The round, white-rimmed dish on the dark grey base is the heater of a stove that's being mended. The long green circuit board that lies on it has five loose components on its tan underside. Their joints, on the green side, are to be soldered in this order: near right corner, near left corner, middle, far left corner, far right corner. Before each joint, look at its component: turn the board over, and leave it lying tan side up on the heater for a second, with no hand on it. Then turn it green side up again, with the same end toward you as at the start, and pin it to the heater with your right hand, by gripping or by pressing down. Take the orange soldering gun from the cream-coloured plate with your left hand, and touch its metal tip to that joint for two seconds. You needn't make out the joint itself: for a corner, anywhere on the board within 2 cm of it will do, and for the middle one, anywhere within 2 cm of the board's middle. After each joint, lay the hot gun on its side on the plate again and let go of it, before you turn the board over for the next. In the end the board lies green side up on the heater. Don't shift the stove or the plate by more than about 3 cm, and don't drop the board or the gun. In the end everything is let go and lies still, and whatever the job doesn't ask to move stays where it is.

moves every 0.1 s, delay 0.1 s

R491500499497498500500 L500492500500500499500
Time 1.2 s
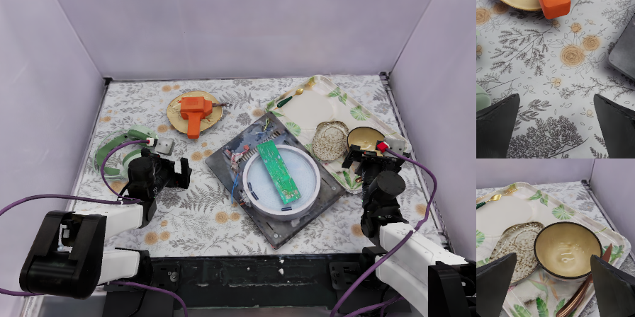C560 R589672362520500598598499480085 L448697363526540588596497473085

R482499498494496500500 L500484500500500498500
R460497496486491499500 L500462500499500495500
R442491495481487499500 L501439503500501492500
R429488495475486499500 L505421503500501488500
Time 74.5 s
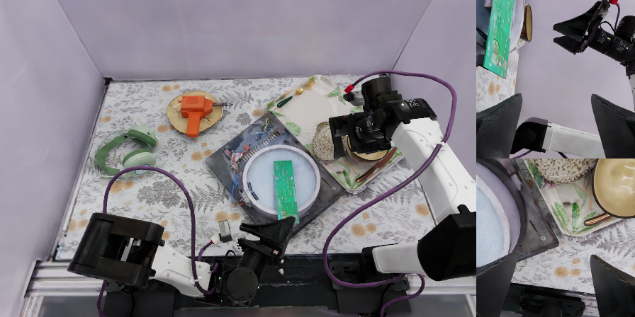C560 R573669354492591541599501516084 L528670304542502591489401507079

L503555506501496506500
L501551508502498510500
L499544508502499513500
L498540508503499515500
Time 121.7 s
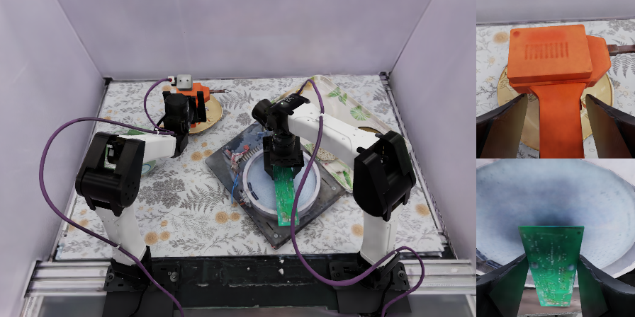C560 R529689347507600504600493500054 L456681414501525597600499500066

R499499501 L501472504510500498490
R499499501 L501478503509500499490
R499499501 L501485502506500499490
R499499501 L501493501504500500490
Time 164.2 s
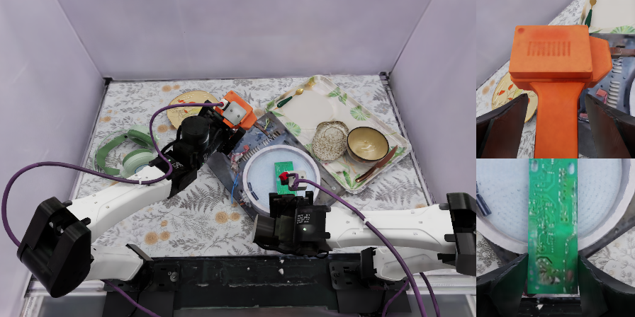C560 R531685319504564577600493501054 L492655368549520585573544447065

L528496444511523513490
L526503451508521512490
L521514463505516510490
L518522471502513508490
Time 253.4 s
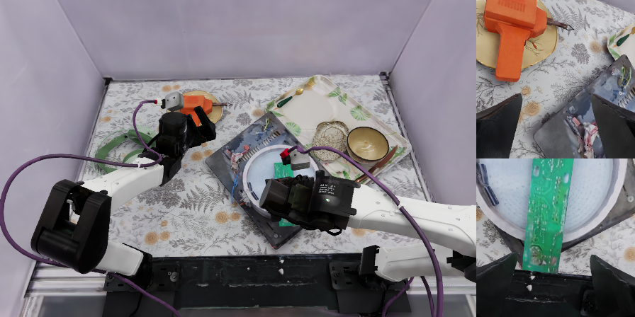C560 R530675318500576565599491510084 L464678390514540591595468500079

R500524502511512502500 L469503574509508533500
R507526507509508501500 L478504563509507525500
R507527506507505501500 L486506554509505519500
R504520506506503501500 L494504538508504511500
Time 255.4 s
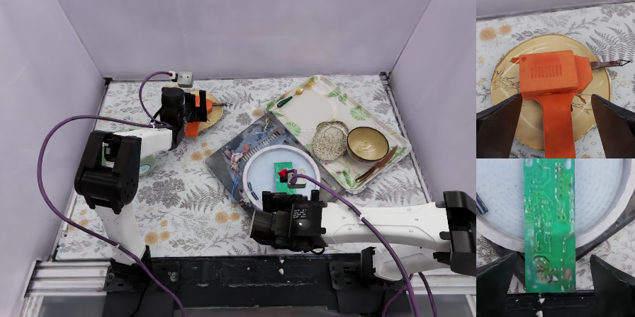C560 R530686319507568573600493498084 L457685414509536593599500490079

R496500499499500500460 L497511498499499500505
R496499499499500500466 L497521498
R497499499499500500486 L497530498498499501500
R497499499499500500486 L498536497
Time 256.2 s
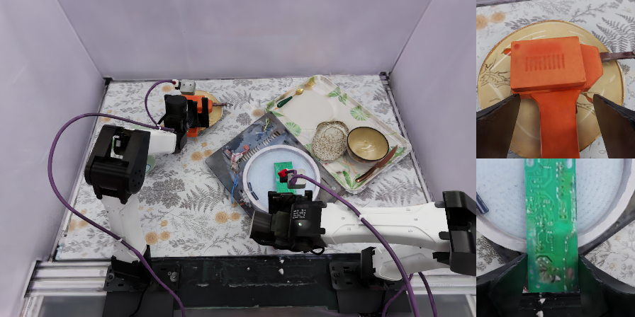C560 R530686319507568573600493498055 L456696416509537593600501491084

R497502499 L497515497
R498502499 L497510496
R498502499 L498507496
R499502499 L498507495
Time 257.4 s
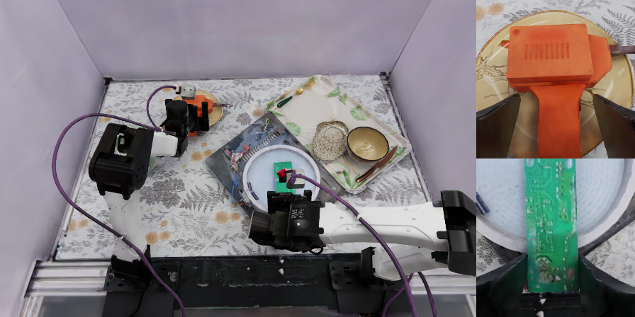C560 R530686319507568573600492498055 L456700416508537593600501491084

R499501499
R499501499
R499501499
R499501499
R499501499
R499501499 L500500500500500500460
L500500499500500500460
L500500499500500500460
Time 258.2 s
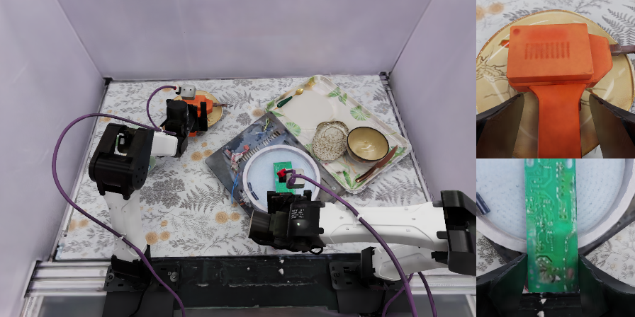C560 R530686319507568573600492498055 L456700416508537593600501491066

L500500500500500500460
L500501499500500500460
L500500500500500500460
hold
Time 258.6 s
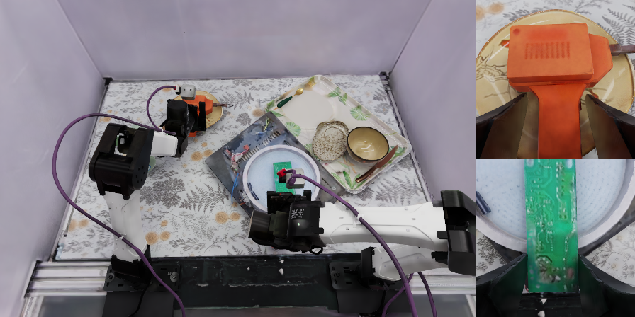C560 R530686319506568573600493498055 L456700416508537593600501491066

hold
L500489502
L501477505
L501454507
L501430508
L501420506
L501409507506500499490
L502412513512500497490
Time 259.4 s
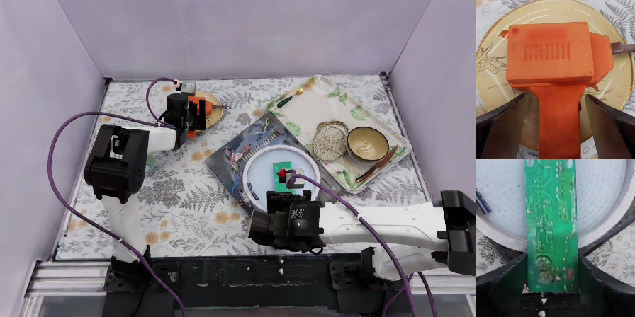C560 R530686319506568573600493498055 L455698412506552585600503491066

L504414520517500496490
L505416525521500496490
L505417527523500495490
L505417528524500495490
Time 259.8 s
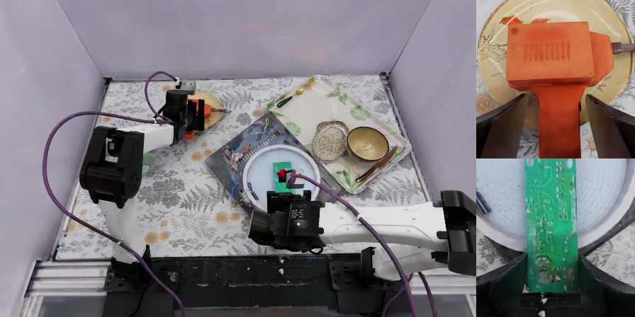C560 R529686319506568573600493498055 L455698410506556583600503491066

L505417528524500495490
L505418528524500495490
L505420528524500495490
L505426527523500495490
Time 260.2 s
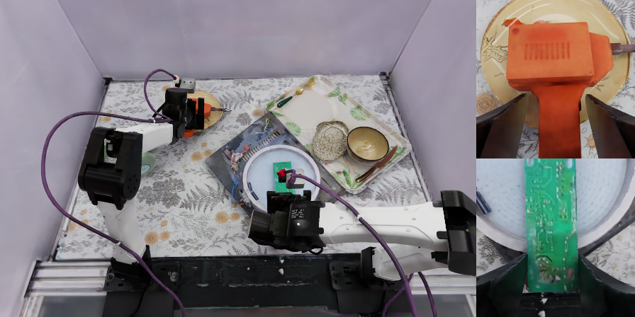C560 R529686319506568573600493498055 L455692411506554584600503491066

L504441522519500496490
L503461517515500497490
L502483511509500498490
L502499506504500499490
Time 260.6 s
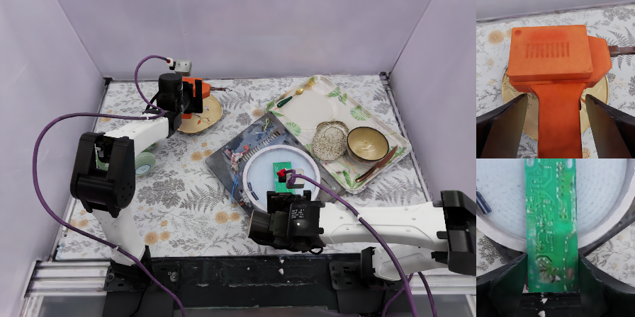C560 R529686319506568573600493498055 L456675416508539592600501491066

L501507503
L501508502
L501508502
L501509502
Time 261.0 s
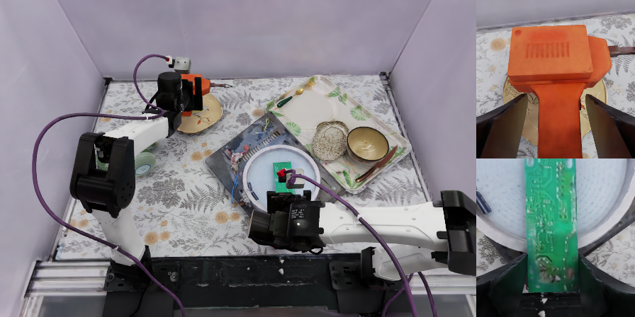C560 R529686319506568573600493498055 L456674417508538592600501491066

L505506497500502502490
L510503493501504504490
L523493482503509509490
L535483472505514513490
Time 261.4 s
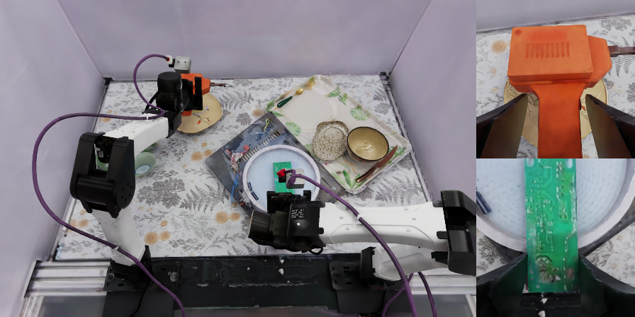C560 R529686319506568573600493498055 L456675417508537593599503490066

L553471457508520517490
L565454447511525519490
L569444441515528519490
L565443439517528520490
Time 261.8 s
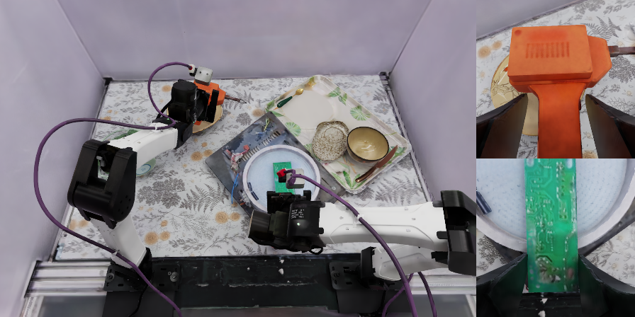C560 R529686319506568573600493498055 L474670404523535591593521469066

L557454437517527520490
L550468435516525522490
L544480438514523521490
L540486441513521519490
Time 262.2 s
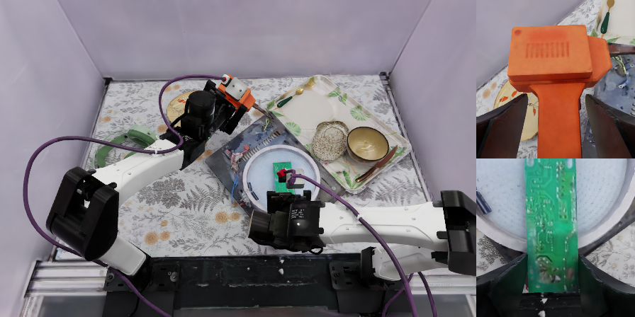C560 R529686319506568573600493498055 L493656385544525586576542450066

L534490449511518515490
L528493456509515512490
L520501466507511509490
L515508474505508507490
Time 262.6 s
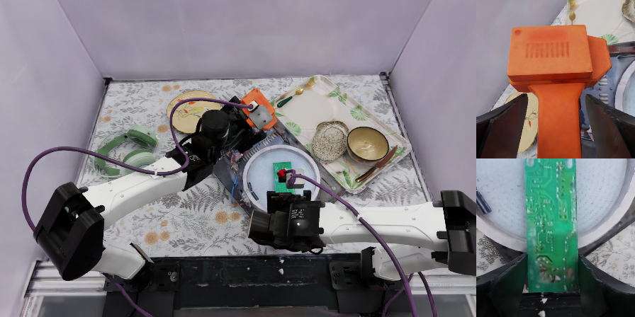C560 R529686319506568573600493498055 L505653371558523578560554440066

L507512483504504505490
L503510489503502503490
L501502495504500501490
L501495498504500499490
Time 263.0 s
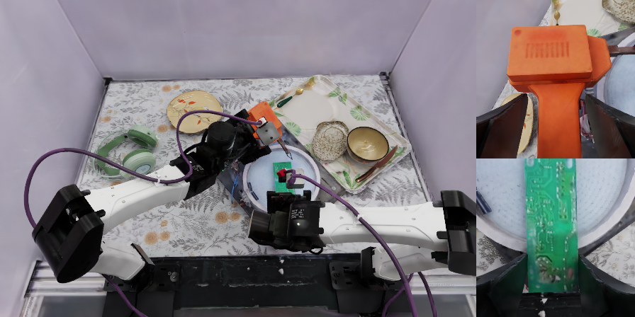C560 R529686319506568573600493498055 L507659366560527576554556437066

L501492499504500499490
L502493498504500499490
L501495497503500499490
L501495497503500499490
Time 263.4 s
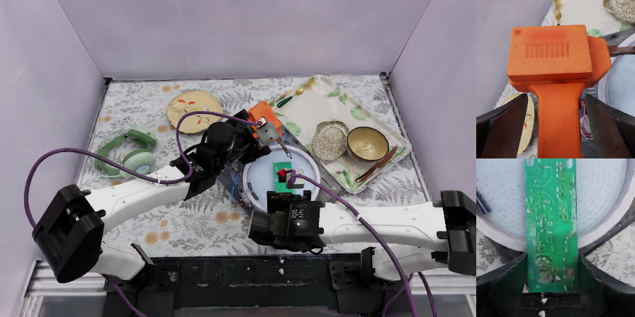C560 R529686319506568573600493498055 L507658367559526576554557438066

L501495498503500499490
L501495498
L501493499503500498490
L501492500503500498490
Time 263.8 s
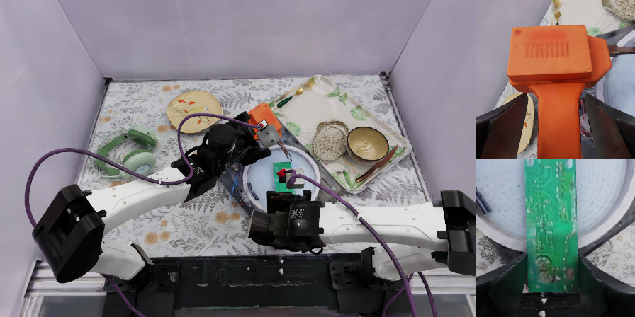C560 R529686319506568573600493498055 L507659366559526576553558438066

L501491501503500497490
L501491502502500497490
L501492502502500497490
L502493502
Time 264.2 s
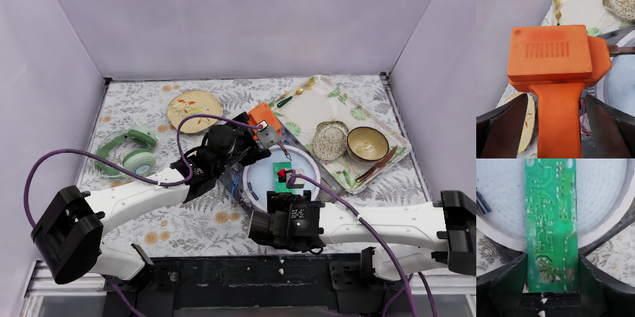C560 R529686319506568573600493498055 L507658366559525576553558439066

L502494502
L502495502
L502494502
L502495502
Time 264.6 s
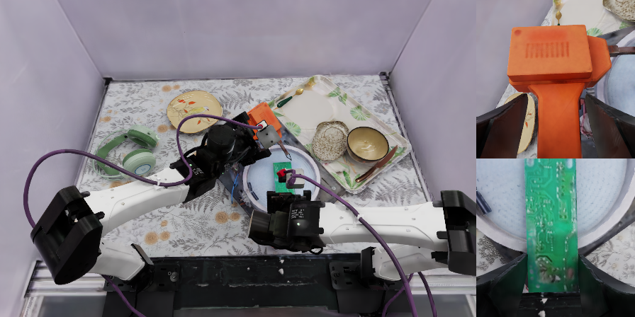C560 R529686319506568573600493498055 L507658366559525576553558439066

L502495502
L502494502
L502494502
L502495502
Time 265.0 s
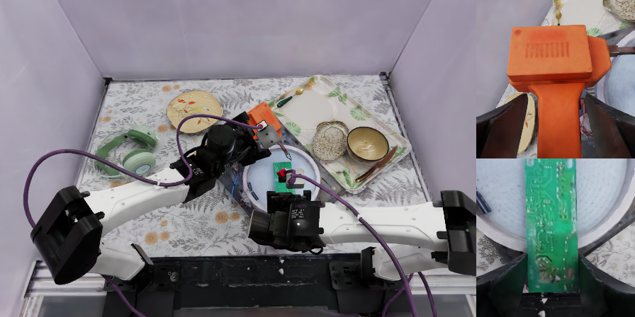C560 R529686319506568573600493498055 L507658366559525576553558439066

L502494502
L502495502
L502494502
L501497502
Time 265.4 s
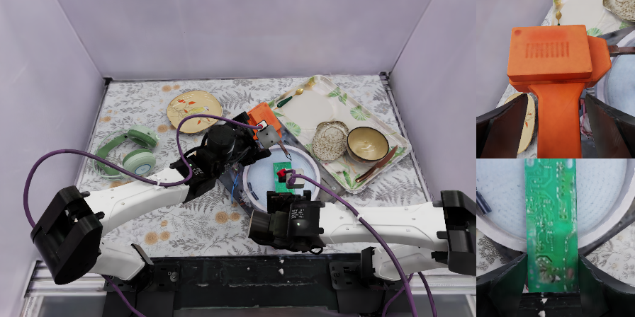C560 R529686319506568573600493498055 L507658366559525576554558439066

L500499502501500499490
L499501502
L498503502500500500490
L499503502
L499503502
L499503502
L499503502
L499503502
L499503501
L499503501
L500503500
hold
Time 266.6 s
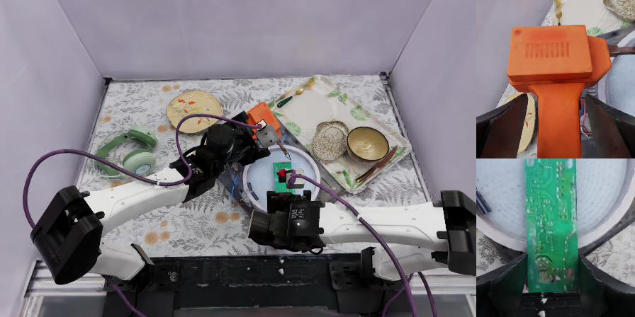C560 R529686319506568573600493498055 L506659366559526576553558439066

hold
L501498501
L501498501
L501500502
L501502502500500500490
L501506503
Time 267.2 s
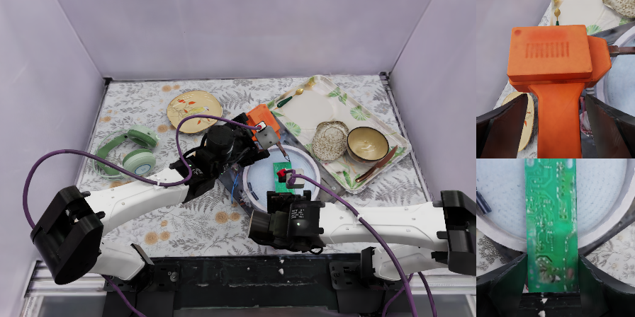C560 R529686319506568573600493498055 L506660366559527576553558438066

L502509504499500501490
L502512504
L503513504498500502490
L503513503
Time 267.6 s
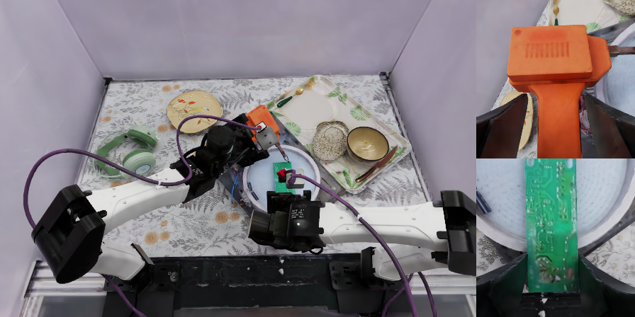C560 R529686319506568573600493498055 L506662366559528576552558438066

L502511502498500502490
L502508502
L501506502
L501505502
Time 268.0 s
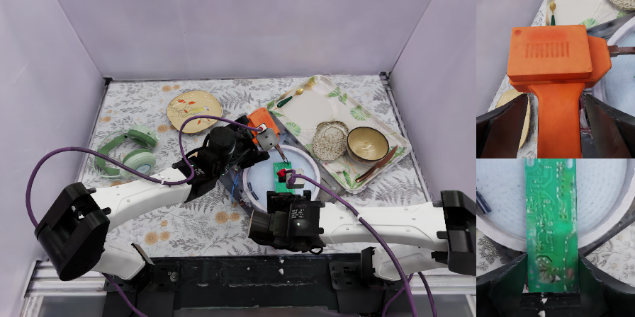C560 R529686319506568573600493498055 L506664366559530575552558437066

L501505502
L501505502
L501505502
L501505502
L501505501
L501504501
L500504500
L500504500
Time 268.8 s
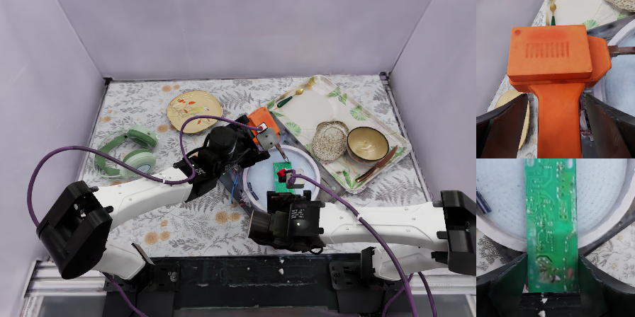C560 R529686319506568573600493498055 L507664367559529575553557437066

L499503499
L499503499
L499503499
L499503499
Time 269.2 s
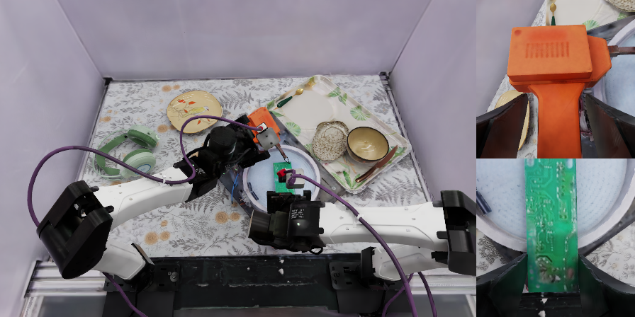C560 R529686319506568573600493498055 L507664367559529575553557437066

L499503499
L499503499
L499503499
L499503499
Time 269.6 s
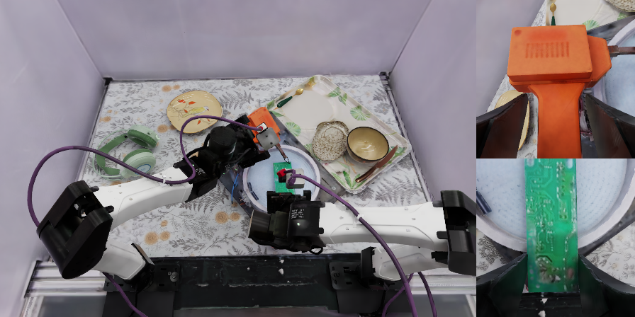C560 R529686319506568573600493498055 L507664367559529575553557437066

L499503499
L499503500
L499503500
L499503500
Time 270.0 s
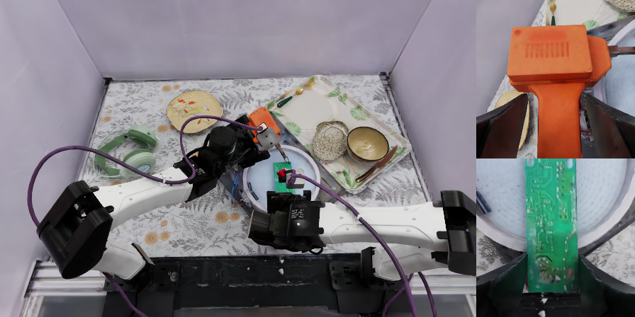C560 R529686319506568573600493498055 L507664367559529575553557437066

L499503499
L499503500
L499503500
L499503500
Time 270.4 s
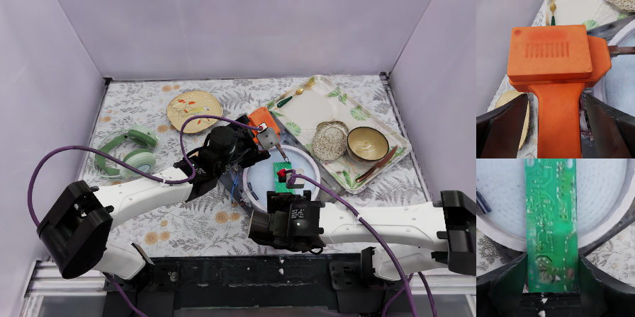C560 R529686319506568573600493498055 L507664367559529575552557437066

L499503499
L499503499
L499503500
L498497498501500500490
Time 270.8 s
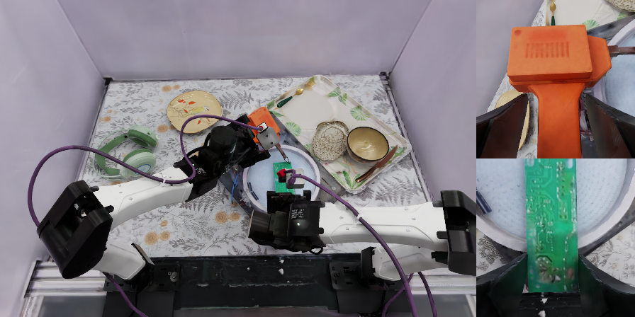C560 R529686319506568573600493498055 L507664367559529575552557437066

L496491497502500499490
L493473494506500496490
L489455491509500492490
L483432492511498489490
L479412496512496485490
L474409521507489483490
L470409546502482483490
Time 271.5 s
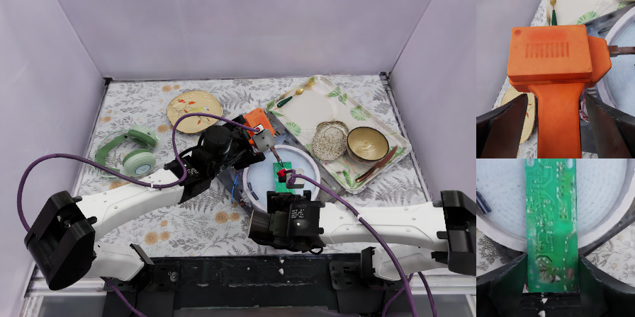C560 R529686319506568573600493498055 L501659364557533575549560437066

R500499500 L463424564498474477490
R500498500 L460449569495470473490
L456483562492469471490
R499498500 L454505555490469470490
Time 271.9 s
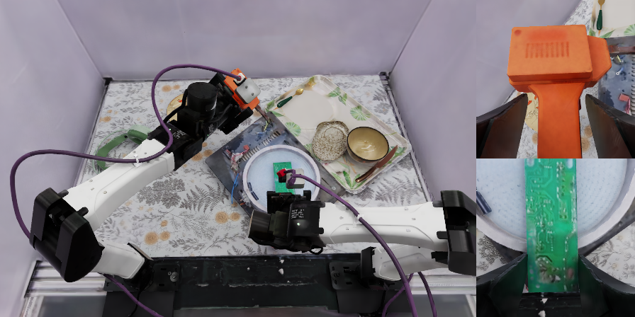C560 R529686319506568573600493498055 L487644385538531587571551451066

R499498500 L453510551493469468490
R499498500 L453500552498469466490
R499498500 L457492551507470464490
R499498500 L462488552515471463490
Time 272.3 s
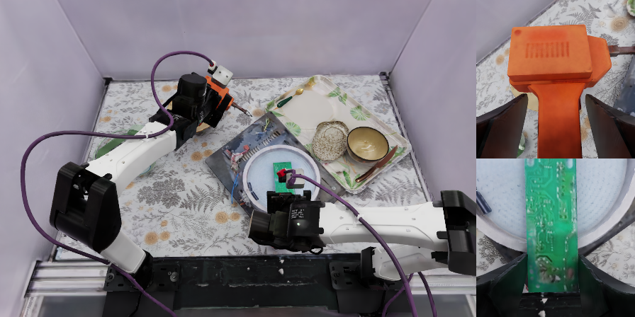C560 R529686319506568573600493498055 L470664397516547587588533466066

R499498501 L472490547521475465490
R499498501 L480497542525479467490
R499498500 L487502533525484470490
R498498500 L490503528524487473490
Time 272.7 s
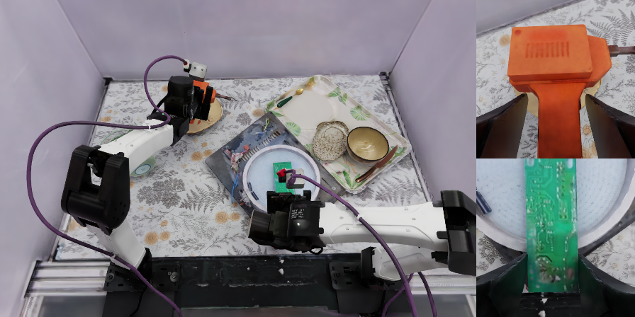C560 R529686319506568573600493498055 L460675407504541591598518488066

R498498500 L493493525524489475490
R499498501 L494479525526490477490
R499498500 L496464524527491479490
R499498500 L498455522526492481490
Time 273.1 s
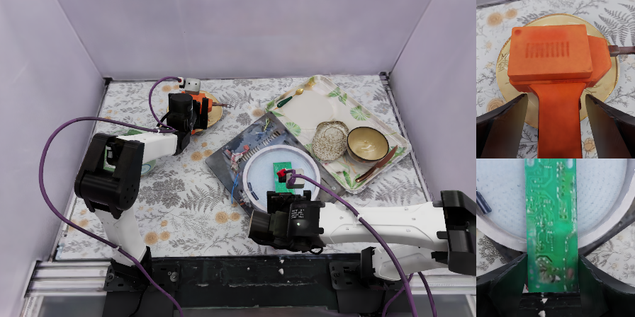C560 R529686319506568573600493498055 L457689410501539592599511495066

R498498500 L500451519524494483490
R499498500 L501452515522495484490
L501456512520495485490
L501459510518496486490
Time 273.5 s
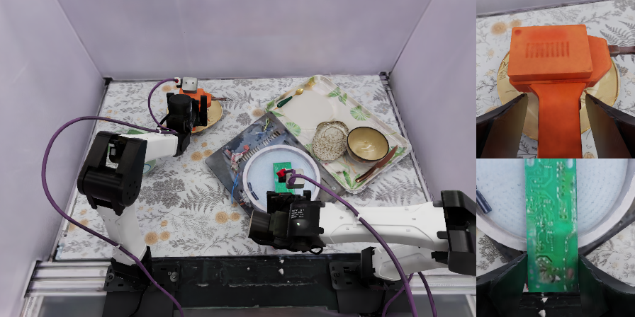C560 R529686318506569572600493498055 L456686412500533594600507497066

L500461509517496487490
L500462509516496487490
L500463509516496488490
R499499502 L501463509515497489490
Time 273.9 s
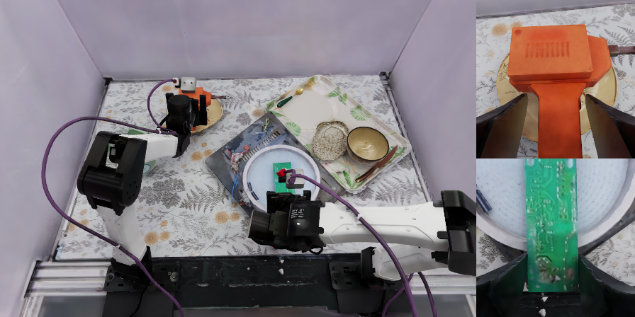C560 R529686318506569572600493498055 L456686412499532595600504500066

R499499502 L502463509515498491490
R499499502 L503465508513499493490
L503468507512500496490
L503473505510500497490
